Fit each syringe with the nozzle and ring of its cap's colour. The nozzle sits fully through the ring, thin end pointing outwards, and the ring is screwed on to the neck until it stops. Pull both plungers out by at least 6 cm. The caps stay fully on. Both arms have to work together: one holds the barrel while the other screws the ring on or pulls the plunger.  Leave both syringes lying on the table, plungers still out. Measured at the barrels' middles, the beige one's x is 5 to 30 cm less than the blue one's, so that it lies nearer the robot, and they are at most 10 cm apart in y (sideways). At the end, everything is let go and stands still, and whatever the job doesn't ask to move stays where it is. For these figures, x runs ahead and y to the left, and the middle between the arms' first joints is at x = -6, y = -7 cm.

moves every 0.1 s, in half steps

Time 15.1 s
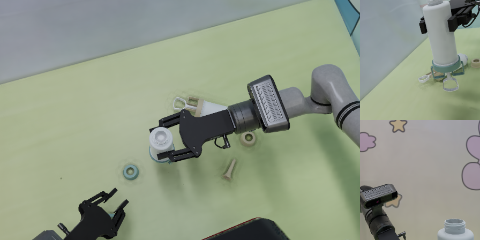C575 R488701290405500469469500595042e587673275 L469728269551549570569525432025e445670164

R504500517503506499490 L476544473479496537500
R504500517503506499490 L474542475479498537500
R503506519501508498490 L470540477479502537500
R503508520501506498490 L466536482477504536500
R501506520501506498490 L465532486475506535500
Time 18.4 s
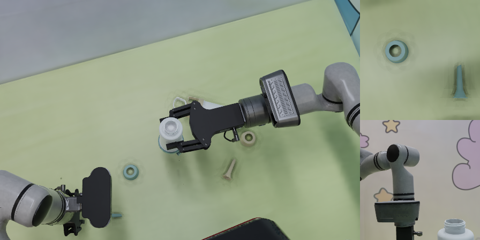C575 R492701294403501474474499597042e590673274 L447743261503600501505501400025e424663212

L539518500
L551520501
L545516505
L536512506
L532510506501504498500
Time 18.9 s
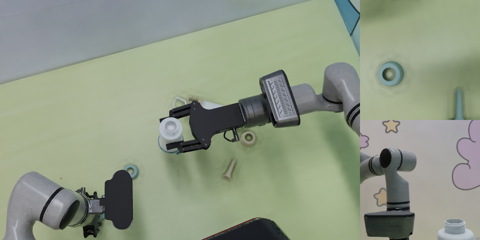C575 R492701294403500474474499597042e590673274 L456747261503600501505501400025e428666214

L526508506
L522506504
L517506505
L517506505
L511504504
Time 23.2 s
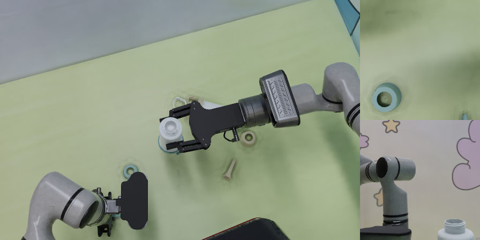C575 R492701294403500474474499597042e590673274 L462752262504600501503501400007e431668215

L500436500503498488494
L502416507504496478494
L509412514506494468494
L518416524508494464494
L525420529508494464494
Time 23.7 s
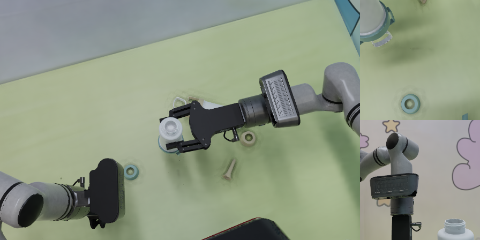C575 R492701294403500474474499597042e590673274 L466731267529595508507506400007e424663212

L530420533508492464494
L531420536507492462494
L533420537507494462494
L532418538508494462494
L534418539508494462494
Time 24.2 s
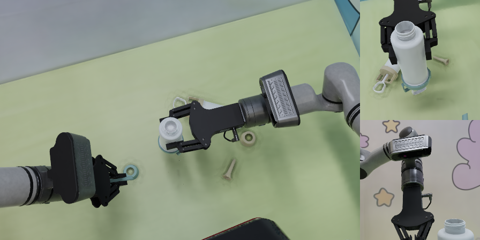C575 R492701294403500474474499597042e590673274 L474709276559579517517509402007e422661212

L532418538508494464494
L534418539508494462494
L537416538508494462494
L537418538508494462494
L537418538509494461494
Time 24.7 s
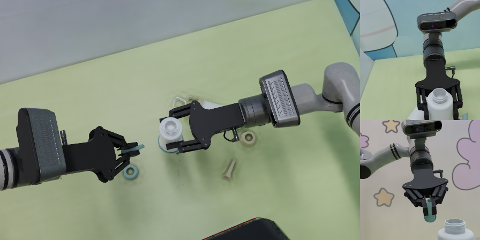C575 R492701294403500474474499597042e590673274 L482688286580554527526510404007e424661215

L532440532509494461494
L528458526508494462494
L523480518507494462494
L521490513507492460494
L519498507507492460494
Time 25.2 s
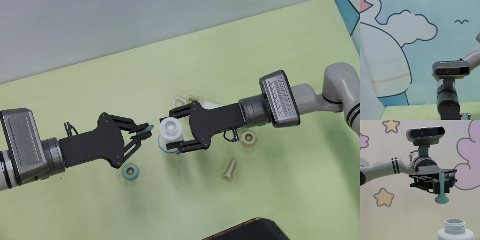C575 R492701294403500474474499597042e590673274 L488680292591523535534508406007e431668214

L516496508507492460494
L511498504503496475494
L510500502503496475494
L511498504506496468494
L512502503503496475494
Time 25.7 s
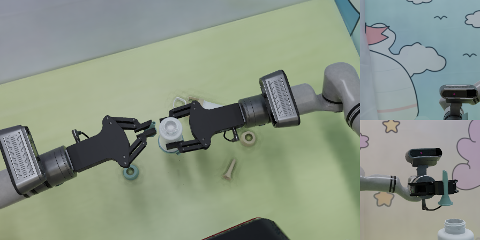C575 R492701294403500474474499597042e590673274 L490680293592497540540504408007e438673214

L514498503505496476494
L511498504506494468494
L512502503503498475494
L508496501502502490494
L504496501
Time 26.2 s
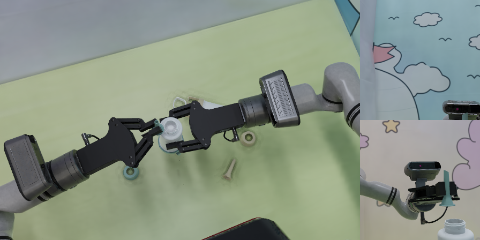C575 R492701294403500474474499597042e590673274 L491680294589481542542500409007e442675218

hold
hold
hold
L507502503
L517506507
L520508508
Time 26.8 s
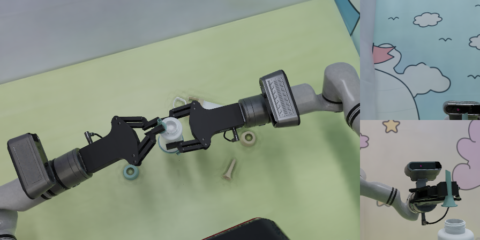C575 R492701294403500474474499597042e590673274 L493680294589481541542500409007e443675218

L519508507
L515508506
L515508506
L512506503
L508508501
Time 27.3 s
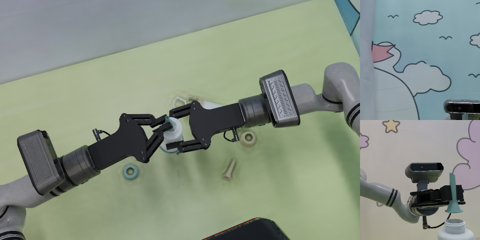C575 R492701294403500474474499597042e590673274 L496681296589481541542500409007e445675219

L506510500
L506512500e494498500
L506510500e492496499
L497504503500498500522
L499502502499498502522
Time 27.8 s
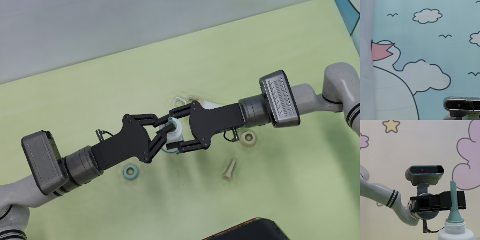C575 R492701294403500474474499597042e590673274 L497683296589481541542500409010e444674220

L500504500499500502518
L501504498
hold
hold
hold
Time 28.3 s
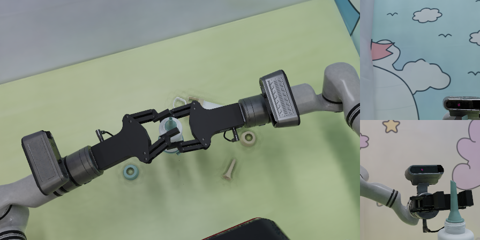C575 R492701294403500474474499597042e590673274 L497683296589481541542500409028e443675219

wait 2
L476500490
L453498477
L452514479488492504516
L464532482477484510516
L476552484471480514511
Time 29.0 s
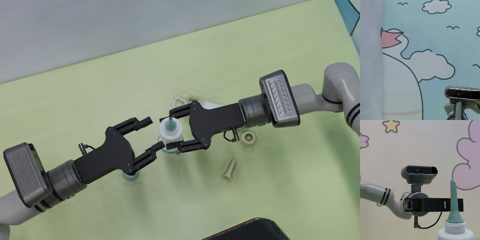C575 R492701294403500474474499597042e590673274 L489687291587491548548492412042e441676209

L479556487470480516500
L484556487468480515500
L484554487470480516500
L484554487470480516500
L483554489471480514500
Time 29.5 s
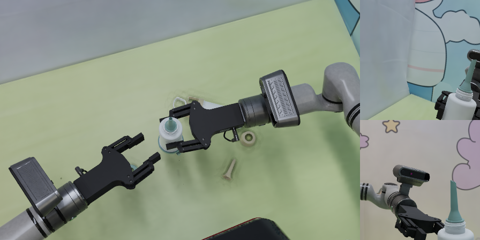C575 R492701294403500474474499597042e590673274 L486699289579515560562478425043e444679192

L484554487471480514500
L484554487470480516500e494488450
L484552487469480518500e489486457
L477554487469480518500
L481554488470482516500
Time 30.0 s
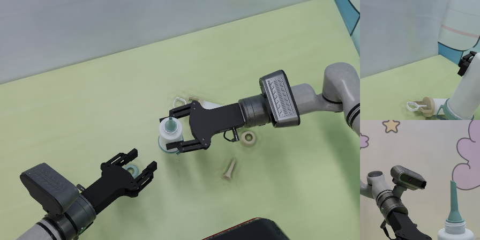C575 R492701294403500474474499597042e590673274 L482714285562545564578467447043e444677181

L484552487470482516500
L484550487472482517500
L484552487472484517500
L484550487470484516500
L489546489470484516500
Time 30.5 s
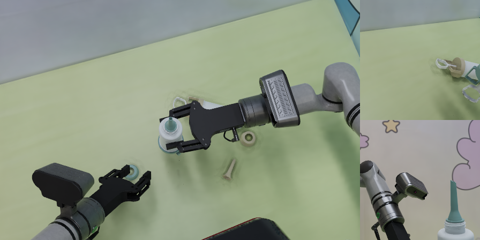C575 R492701294403500474474499597042e590673274 L478728281544570557590466472043e444677183

L492540493472484517500
L494536493472486517500
L495530496470486516500e492506564
L497524497470484516500e487500572
L494518498472486517500
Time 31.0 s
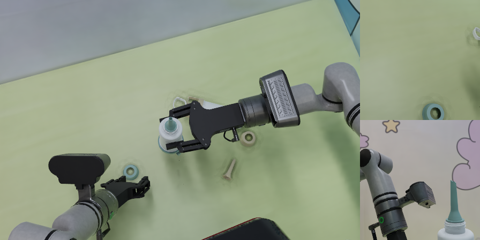C575 R492701294403500474474499597042e590673274 L475737278525588540597474497043e444679197

L497516497470486516500
L501514498471486514500
L504510501471486514500e497478594
L504504501482492508500e481476564
L499502504484494509500
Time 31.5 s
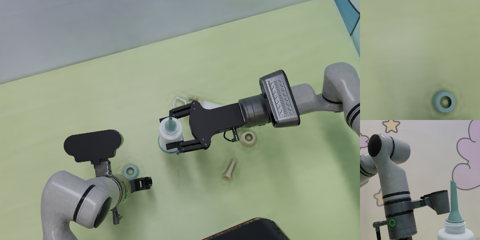C575 R492701294403500474474499597042e590673274 L475740277511597520598486514043e445676217

L491510494476486512500
L504504501484492509500
L506504500482492508500e503470559
L500508496474486511500e506458573
L497500503483492510500
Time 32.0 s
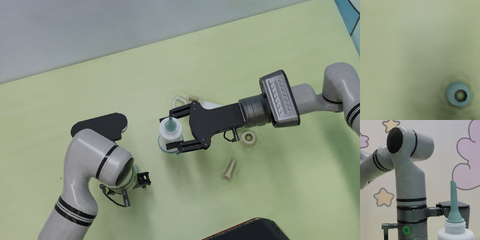C575 R492701294403500474474499597042e590673274 L473743276501600502596499527043e447670230

L503498503494498504500
L504500500
L503498499
L504498501
hold
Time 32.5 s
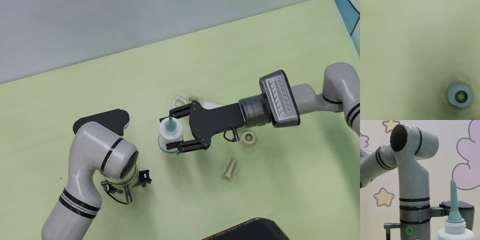C575 R492701294403500474474499597042e590673274 L474743277499600500596500527043e448669233

hold
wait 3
L496506516
L492510531
L493510534
L495508530e491476522
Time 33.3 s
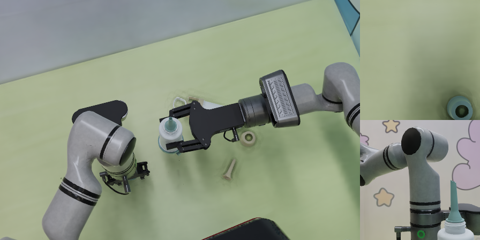C575 R492701294403500474474499597042e590673274 L473745282500600500596500527043e449667236

L496508522e487476521
L489508522
L490512513
L494512509
L499506504
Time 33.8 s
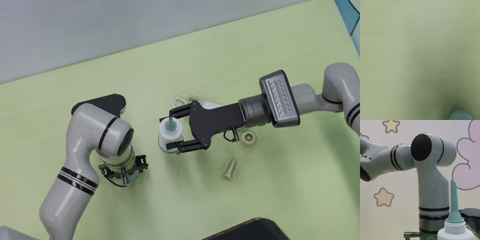C575 R492701294403500474474499597042e590673274 L471747285500600500596500527043e448664239

L501506503e491488507
L499510502e491488507
L493506506
L495508502
L497512501
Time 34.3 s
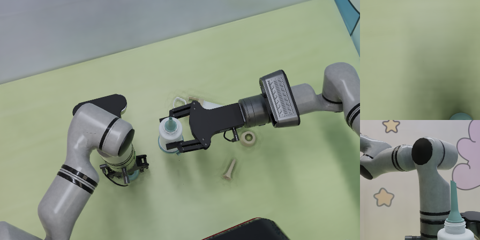C575 R492701294403500474474499597042e590673274 L472749286500600500596500527043e447662240

L498510499
L498506499500500500460e491490505
L498504499500500500460e489488506
L494498504502500501469
L495498502501500503473
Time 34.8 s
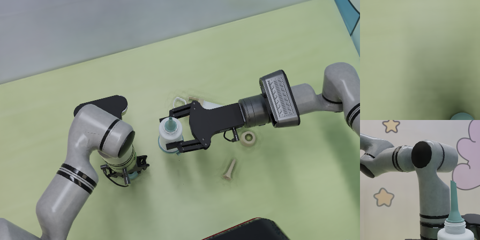C575 R492701294403500474474499597042e590673274 L472750286500600500596500527029e446661240

L496500499499500502473
L499502497500500500473
hold
hold
hold
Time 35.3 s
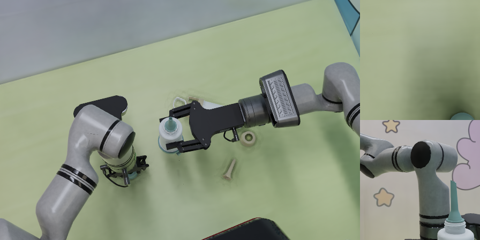C575 R492701294403501474474499597042e590673274 L471750286500600500596500527028e446661241

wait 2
L500462500
L500426500
L500398504
L505388504
L510384506
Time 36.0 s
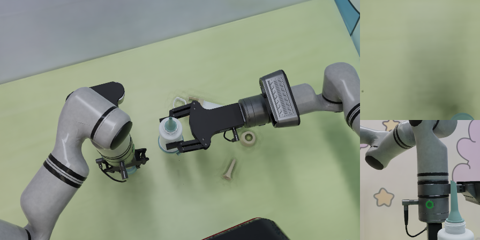C575 R492701294403501474474499597042e590673274 L473729285500600500596500528029e443654244

L513384505
L515382506
L514382508
L515382510
L515384510
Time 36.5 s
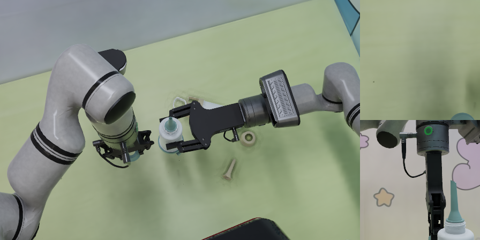C575 R492701294403501474474499597042e590673274 L477700287500600500596500527028e445638253

L515384510e512400529
L515382512e513390522
L519390518
L526404517
L533438515
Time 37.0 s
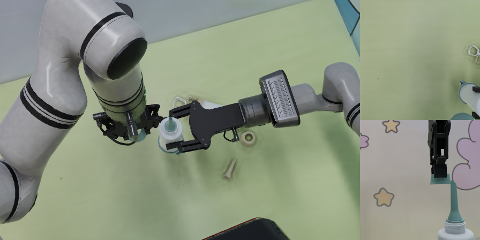C575 R492701294403501474474499597042e590673274 L483675290500600500596500527028e451617258

L535462514e533444504
L532482511e525456501
L531484514
L524494510
L521498506
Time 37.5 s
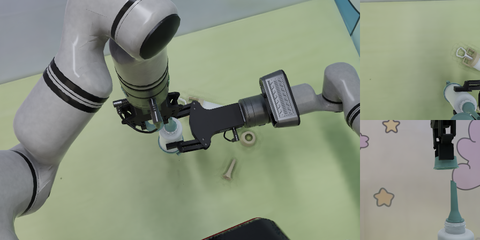C575 R492701294403501474474499597042e590673274 L490671292500600500596500527028e457610259

L517500507
L515500506e513480499
L509502504e506478496
L511496504
L510498506
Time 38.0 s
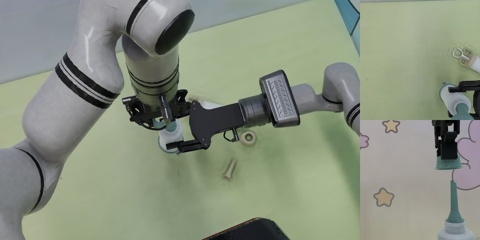C575 R492701294403501474474499597042e590673274 L492671293500600500596500527028e459607258

L509498504
L510500502
L511502504
L509502504
L506500502e505488498
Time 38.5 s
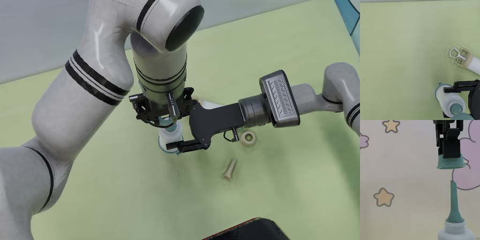C575 R492701294403501474474499597042e590673274 L494671294500600500596500527028e461606259

Le503488497
L504496501
hold
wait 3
L504518501
L509536504
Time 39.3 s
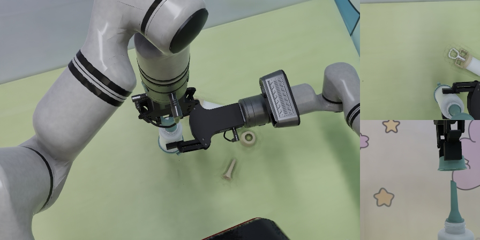C575 R492701294403501474474499597042e590673274 L495673295500600501596500527028e461606259

L506542500
L501538498
L498534499
L498530499
L498524499
